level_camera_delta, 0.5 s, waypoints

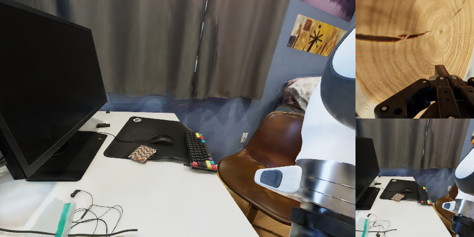R 146 272 27, -28 79 -55, -36 -62 -70, 0. Camera 398, 4 36 93, 99 -12 0

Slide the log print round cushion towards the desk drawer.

R514537483500500500500
